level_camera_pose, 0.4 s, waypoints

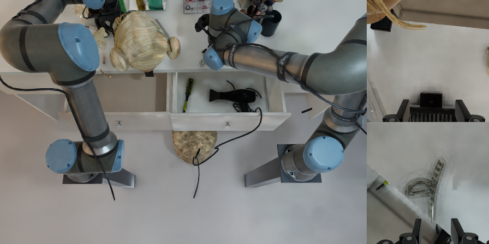R 122 1035 634, 1 100 0, 72 0 69, 38. L -302 1032 749, 8 96 -27, -99 5 -14, 58. Camera 1117, -1 95 30, 100 1 0
R530759408501600500572500569038 L424758437508596473401505486058

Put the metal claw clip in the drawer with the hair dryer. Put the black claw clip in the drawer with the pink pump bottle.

R529774408501600499575500566038 L425774437507596473401504488059
